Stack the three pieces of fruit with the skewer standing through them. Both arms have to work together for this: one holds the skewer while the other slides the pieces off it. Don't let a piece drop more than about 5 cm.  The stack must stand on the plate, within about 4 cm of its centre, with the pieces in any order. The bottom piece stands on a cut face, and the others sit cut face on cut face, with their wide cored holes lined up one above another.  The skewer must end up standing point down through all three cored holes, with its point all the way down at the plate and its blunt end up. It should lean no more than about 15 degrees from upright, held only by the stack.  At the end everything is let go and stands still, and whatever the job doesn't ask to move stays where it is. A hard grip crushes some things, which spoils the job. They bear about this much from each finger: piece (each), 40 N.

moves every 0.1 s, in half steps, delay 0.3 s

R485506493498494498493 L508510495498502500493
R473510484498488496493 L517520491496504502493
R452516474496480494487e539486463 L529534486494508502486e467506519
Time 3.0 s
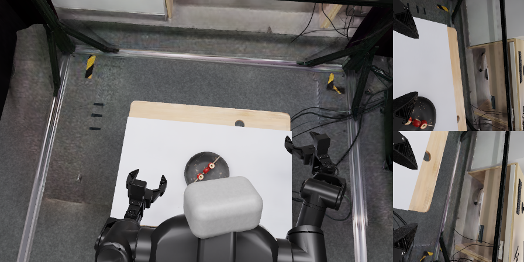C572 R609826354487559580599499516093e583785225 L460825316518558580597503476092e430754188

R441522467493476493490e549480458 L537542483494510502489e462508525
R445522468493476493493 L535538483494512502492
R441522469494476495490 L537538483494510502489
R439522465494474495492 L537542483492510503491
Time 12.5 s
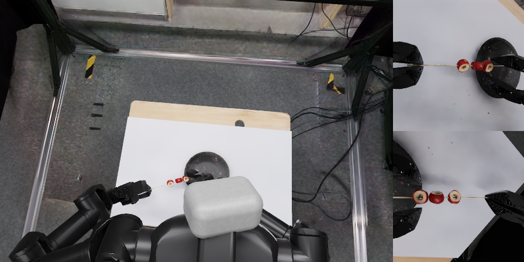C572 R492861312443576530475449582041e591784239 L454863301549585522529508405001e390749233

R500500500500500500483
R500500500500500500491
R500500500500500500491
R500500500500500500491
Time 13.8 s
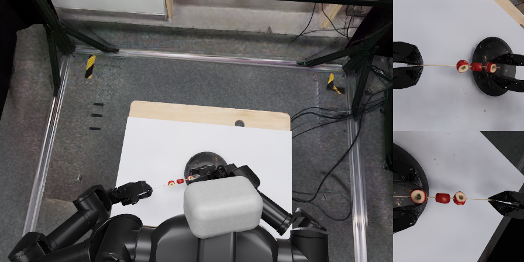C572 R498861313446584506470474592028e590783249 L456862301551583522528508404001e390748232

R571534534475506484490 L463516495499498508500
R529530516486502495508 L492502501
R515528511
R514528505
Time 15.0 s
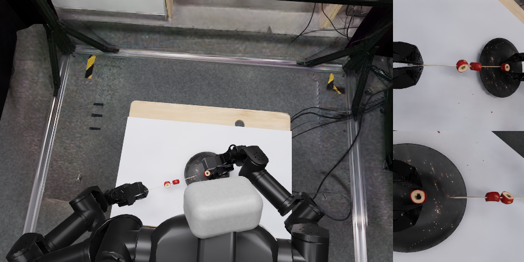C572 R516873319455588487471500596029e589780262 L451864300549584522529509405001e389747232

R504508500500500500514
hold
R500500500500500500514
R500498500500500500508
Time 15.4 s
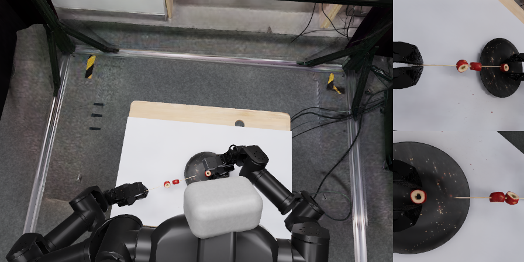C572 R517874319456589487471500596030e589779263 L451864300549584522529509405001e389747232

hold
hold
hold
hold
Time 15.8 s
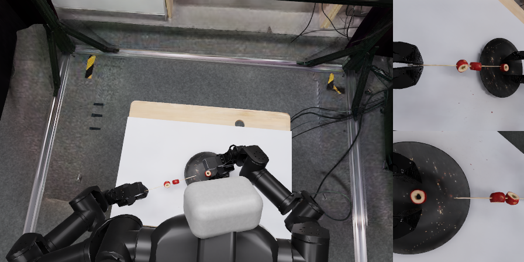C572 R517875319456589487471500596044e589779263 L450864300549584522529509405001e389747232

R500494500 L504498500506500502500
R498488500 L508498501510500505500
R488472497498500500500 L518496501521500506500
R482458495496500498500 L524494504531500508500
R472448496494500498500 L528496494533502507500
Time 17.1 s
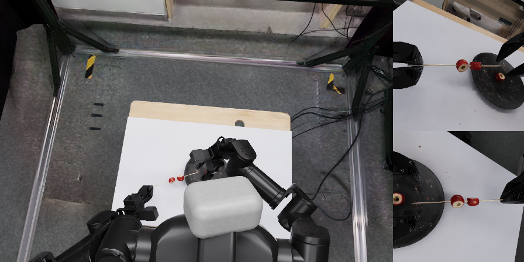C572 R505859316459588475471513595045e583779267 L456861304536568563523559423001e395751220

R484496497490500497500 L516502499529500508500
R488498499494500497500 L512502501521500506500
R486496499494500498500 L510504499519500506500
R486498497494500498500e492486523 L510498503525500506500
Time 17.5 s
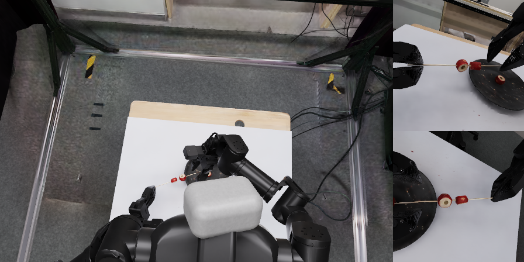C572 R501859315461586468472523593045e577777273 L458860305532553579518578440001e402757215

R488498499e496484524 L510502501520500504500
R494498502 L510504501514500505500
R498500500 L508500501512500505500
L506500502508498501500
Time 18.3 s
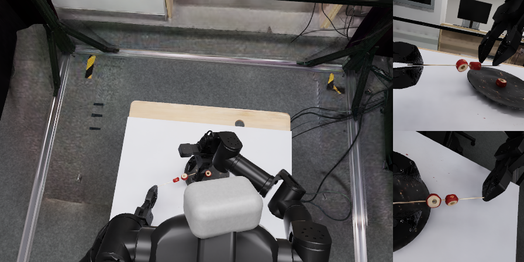C572 R498858314463585464473527592045e575774277 L460860305528535589512591460001e410764213

L504500502
hold
hold
hold
hold
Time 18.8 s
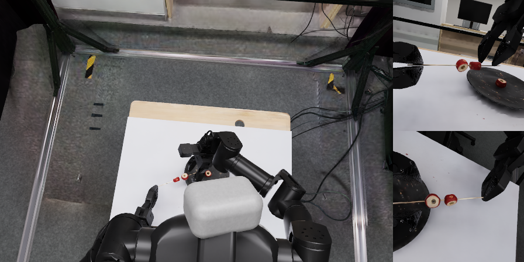C572 R498858314463585464473527592045e574774278 L461860305528535589512591461001e411764213

R488504499494498500500
R480508498492496499500
R482508499492496499500
R488508499494496498495
R490508499494496498495
R488506497494496500500e480482524
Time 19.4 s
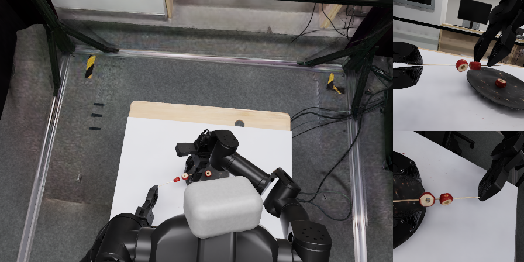C572 R495859314463584461471530591045e570773279 L461860305528535589512591461001e411764213

R490506499494498500500e486476529
R496508504
R498504502498498498478
R502502502500498498478e498478524
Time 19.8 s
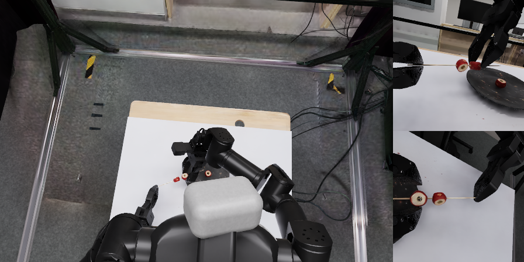C572 R491860313464582456468534589041e565771283 L461860305528535589512591461001e411764213

R508504505502498496483
R506502503500500498490
R506502502500500500491
R506502502500500500491
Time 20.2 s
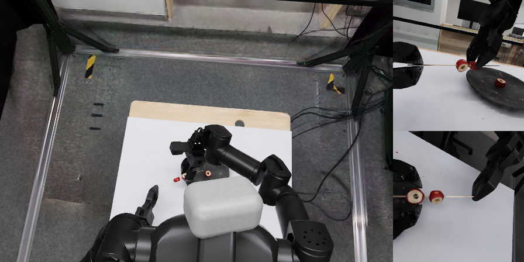C572 R490860313465582455468535588029e564766287 L461860305528535589512591461001e411764213

R504502502
hold
hold
hold
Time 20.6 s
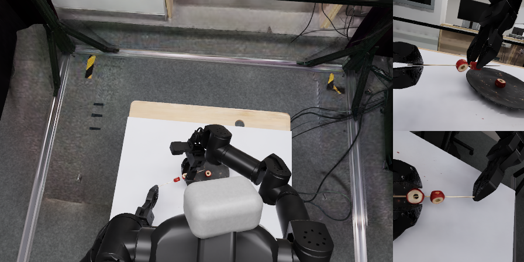C572 R490861313465582455467535588029e565766288 L461860305528535589512591461001e411764213

R512500505508502501490 L494500498
R523500510516504503490 L488500495
R541502515518504505490 L477500492
R552504518518502505490 L467500489
R562504523518504505490 L461502487
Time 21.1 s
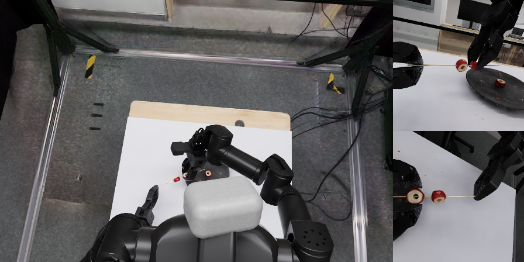C572 R492860314464583458468531589029e568767287 L461859305529535589513591461001e410764213

R564504525520504504490 L459504487
R566504527520504502490 L459506487
R562504525520504502490 L459504487
R527498510512502505490 L477500494
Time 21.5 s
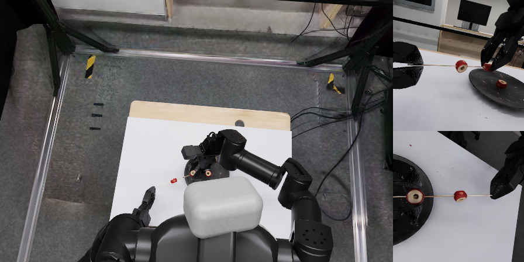C572 R500861317459586470468518593029e583768284 L457859303529534589513591461001e408762214

R520504496510502505490 L486500495
R519508492515502507490 L488500495
R521510490510502503490 L488502495
R511510491502500502507 L492500497
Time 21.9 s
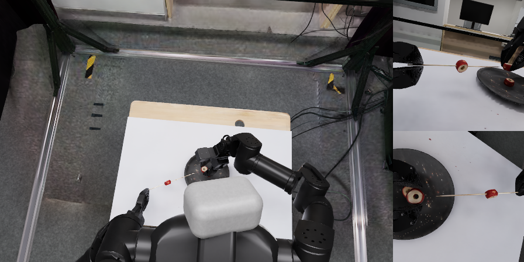C572 R511862321458589482471506595029e594768279 L451859302528535589512591461001e406760214

R504510498 L494500497
R510516497 L496500496
R508512495 L496500498
R504512496 L496500498
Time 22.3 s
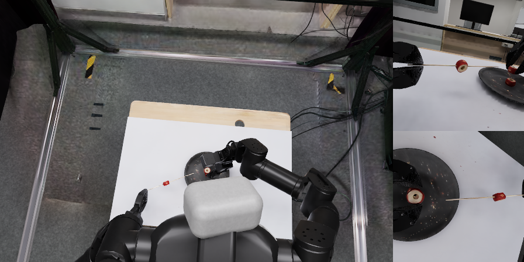C572 R514864320456589487471500596029e599769275 L449859301528535589512591461001e405760214

R504514498 L496500498
R504514496 L498500496
R498510496
R496506496
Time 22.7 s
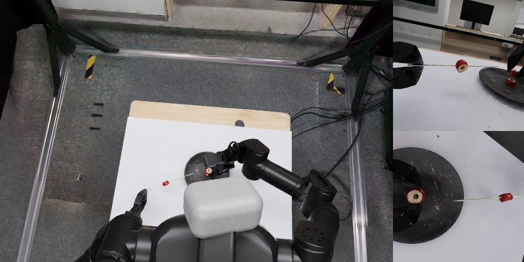C572 R517867320456589487472500596029e599769275 L449859301528535589512591461001e405760214

R494502497
R494500497
R494500497
R494500497
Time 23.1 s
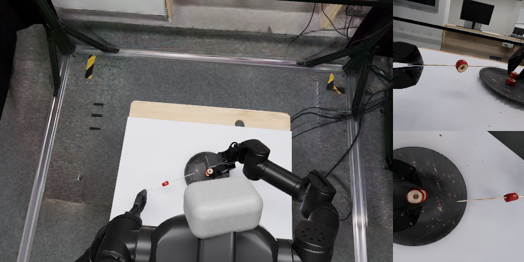C572 R517869320456589487472500596029e599769275 L449859301528535589512591461001e405759214

R494500497
R496500498
hold
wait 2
R498502498
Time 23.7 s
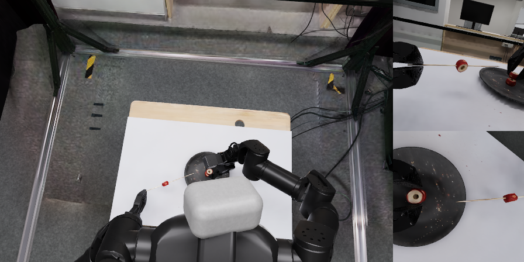C572 R517869320456589487472500596029e599769274 L449859301528535589512591461001e405759214

R496504496502500500500
R496504494
R494504495
R496502498
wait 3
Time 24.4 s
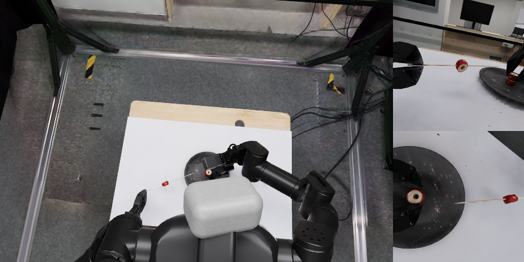C572 R516869319456589487471499596029e598770274 L449859301528535589512591461001e405759214

R502502500
R502504500
R502504500502500500514
R502504500
R502500498500500500514
R502496500500500500507
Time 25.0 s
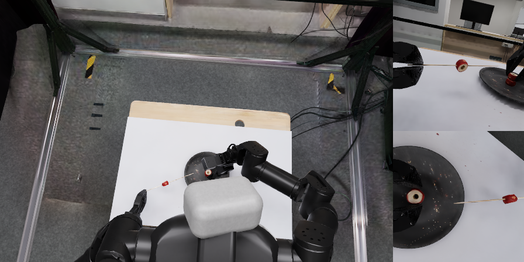C572 R515870319456589488471499596030e598770274 L449859301528535589512591461001e405759214

R502496500
hold
hold
hold
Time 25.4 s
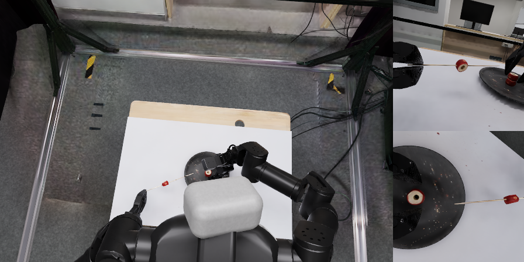C572 R516870319456589488471499596044e598770274 L449859301528535589512591461001e405759214

R500494500 L508500503494502498500
R498488500 L519500506488502497500
R488476499504500502500 L537498513479500492500
R480466498508500503500 L549498516471500488500
R467460495521500506500 L550494518467502487500
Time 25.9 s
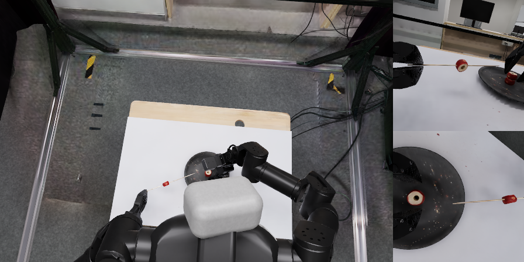C572 R516869319456589488471499596044e599770273 L450860301529538588513590458001e404759214

R459462491529500510500 L543494516467502489500
R456470482533498511500 L537494513467502489500
R462482477533498511500 L533494511467502487500
R470492474533498511500 L525494514469502489500
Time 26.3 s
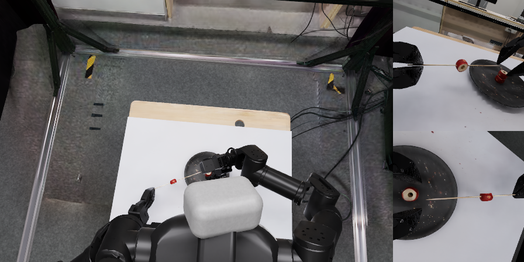C572 R512863319454589498472488595044e602770271 L458861303533554578519577439001e401756216

R474498478533498511500 L523494516469500489500
R478500480533498511500 L521494514469500487500
R480500482533498511500 L517492515469502489500
R482500481533498511500 L513494513469502490500
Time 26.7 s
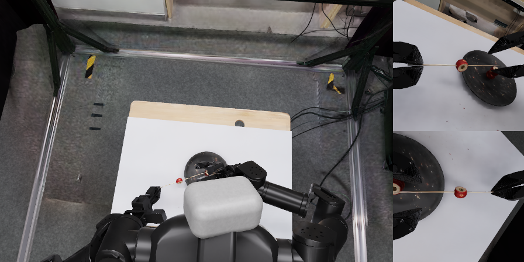C572 R505859318447582520474461588044e606771263 L464861304539569561524557421001e398754219

R484500481529498510500 L515494515471500488500
R491504485518500505500 L509496513481500492500
R493506489514500505500e496510474 L507496513481502494500
R489502493517500507500 L510500505473502492500
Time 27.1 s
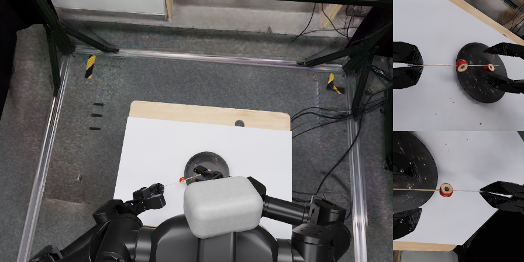C572 R500857316440570539477438576044e608773256 L468861304546578543528533410001e396755224

R491502491512500505500 L507496513484500495500
R491500493506500502500 L505496514490500497500
R492500495 L506500503488500495500
R492500497 L504500506494500497500
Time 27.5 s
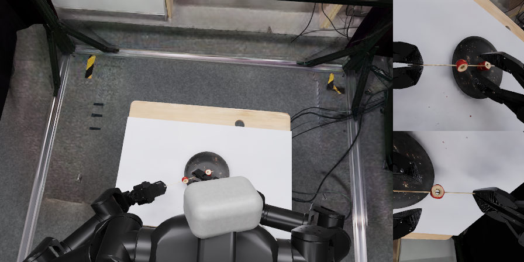C572 R499858314438562547480429567044e608775251 L470861305550581530529517406001e396757229

R496500498
R498500498
R498500498
hold
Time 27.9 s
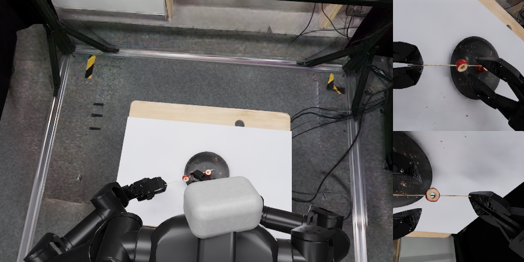C572 R498857314437561548480428566044e607775251 L471860306552582525529511405001e397758231

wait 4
R490504499502500502500
R480508500
R480508496502500502500
R484504497502500502495
R488508499502500502495
R486506501
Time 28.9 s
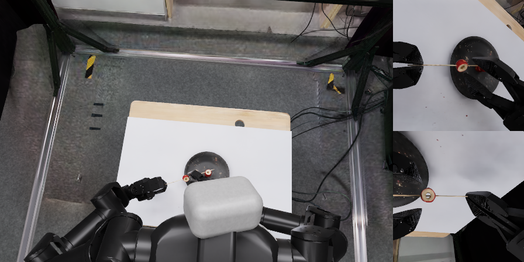C572 R495858314437560549481427565044e605776251 L471860306552581525529510405001e397758231

R486506499502498502500
R488504499
R494504500500500500479
R496500500500500500479
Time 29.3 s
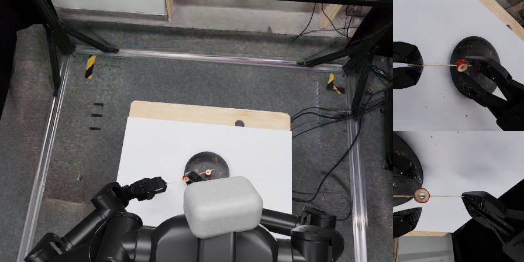C572 R492859313436558550482425564041e603778251 L471860306552581525529510405001e397758231

R498500500500500500484
R500500500500500500491
R500500500500500500491
R500500500500500500492
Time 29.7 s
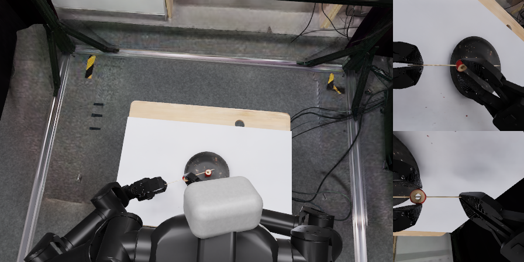C572 R491860313435558550482425564029e602778251 L471860306552581525529510405001e397758231

R508500503488500497490 L492500497
R514500505475500492490 L486500495
R529498514469500489490 L472498496
R542500521471502488490 L459498495
R552504528471504486490 L449504494
R563508531471504484490 L441510493498498506500
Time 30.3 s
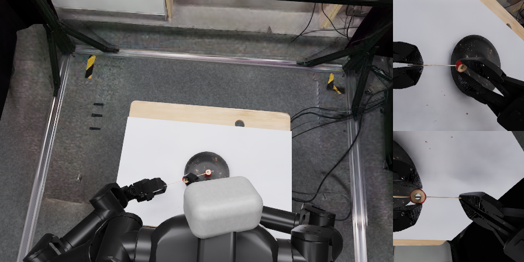C572 R491860311436566541479434572028e602777253 L471860305554581524528510405001e396757231

R569510538472506482490 L435512493499496508500
R574512540472506482490 L429514492499496508500
R576514542470506482490 L425518490499496510500
R578516544472508480490 L421520492499496510500
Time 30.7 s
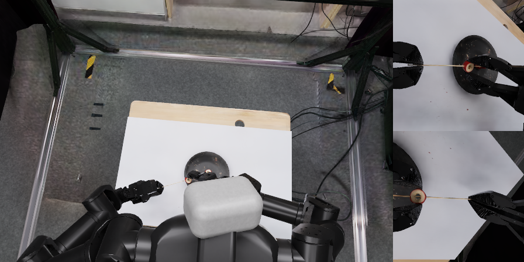C572 R495859311440576522474454585028e604775259 L467858303556579524528509404001e394753230

R578516546472508480490 L421520492497496510500
R578516544472508480490 L419522491497496512500
R568516543485508483490 L433522493497496512500
R564520541487508483490 L437524495497496512500
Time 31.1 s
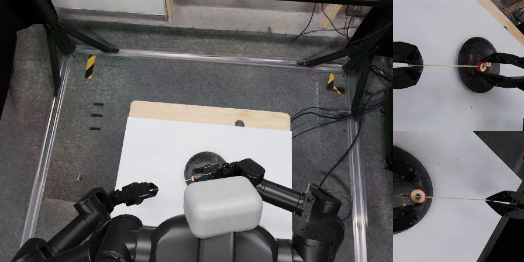C572 R501858312445583503470477592028e603772265 L461857301557578525528510405001e391749228

R527506512481500492490 L480502498
R517500513482500495490 L484500497
R515502513492500499508 L486500499
R515504513 L488500501
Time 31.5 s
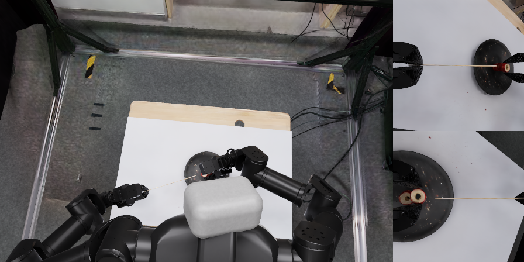C572 R512862317454589492471494596028e602770271 L451860300553582524529510405001e390746228

R515506509 L490500501
R513506507 L492498501
R509504507 L494498500
R506504505 L494498500
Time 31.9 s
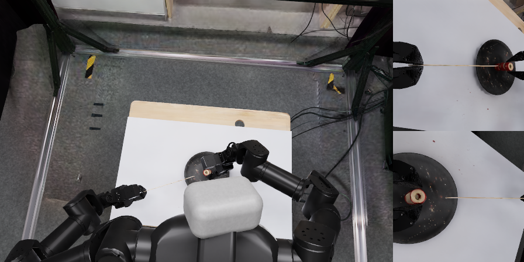C572 R515862318455588486470500595028e600769273 L449860299552582524529510405001e389745228

R506504505 L496500502
R504502504 L496500502
R502502504
hold
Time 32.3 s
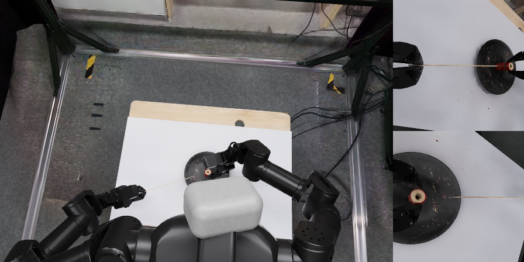C572 R516864319456589487470500596029e601769273 L448860299552582524529510405001e389744228

hold
hold
hold
hold
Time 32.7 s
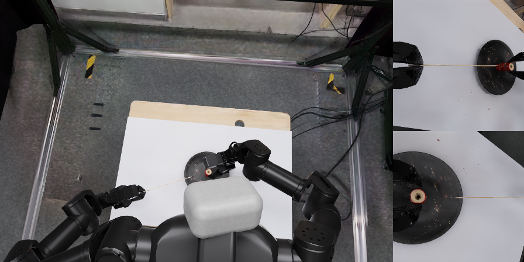C572 R517864319456589487471500596029e601769273 L448860299552582524529510405001e389744228

hold
hold
R500500500500502504500
R500502500
R504506498498500504500
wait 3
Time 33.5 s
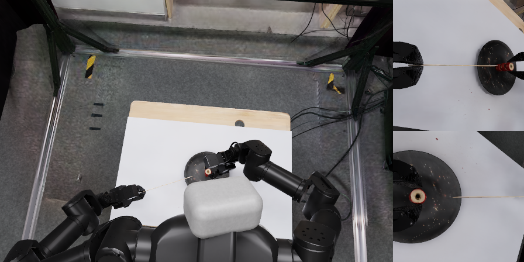C572 R516864319454588487471499596029e601769273 L448860299552582525529510405001e389744228

hold
R500502500
hold
R502504500500502500514
hold
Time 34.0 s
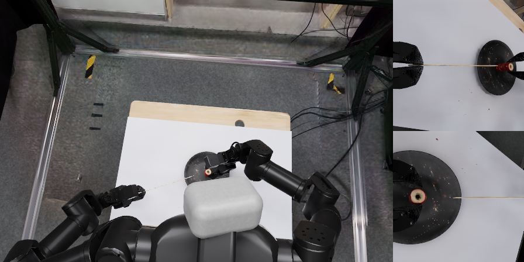C572 R516864319453587486471499596029e601769273 L448860299552582525529510405001e389744228

R500500500500500500514
R500496500500500500508
hold
hold
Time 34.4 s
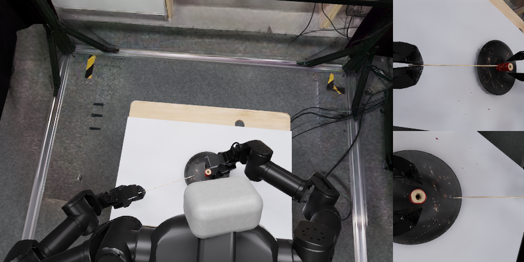C572 R516865319453587487472499596039e601769272 L448860299552582525529510405001e389744228

hold
hold
R504494502 L502494502504504502500
R510490503 L506488503508510505500
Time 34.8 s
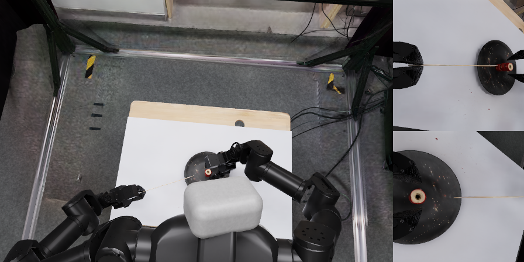C572 R516865319452587487472499596045e601769272 L448860299552582525529510405001e389744228

R523478508 L512478503513518511500
R533470509 L516470503517524515500
R544462502 L518464505521526516500
R550460494502500498500 L518464503521526516500
R555458485 L520464502521526516500
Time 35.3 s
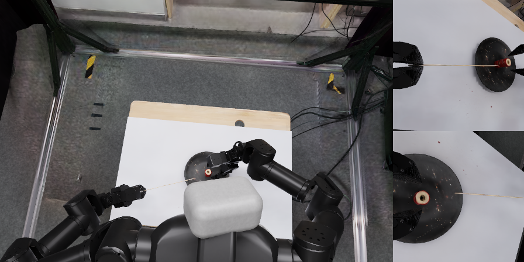C572 R519862320453587486471499596045e604768272 L450857300550583526520519404001e387741229

R555456481 L520464502519528516500
R535474489 L514478501511516511500
R535474487500500498500 L518478505513516511500
R545466480 L525474508519522514500
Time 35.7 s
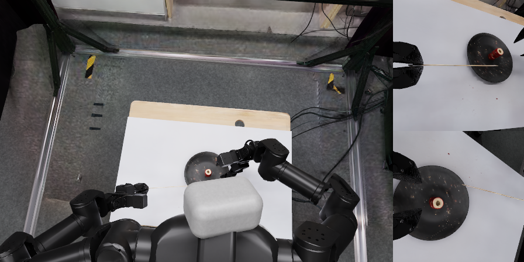C572 R530854318453588487471499596045e614763269 L453850301545584530499535406001e384735232

R537474489 L524478500511516509500
R535474487500500498500 L528480500511516509500
R541466481 L535474507517524515500
R543472486 L549466510521528516500
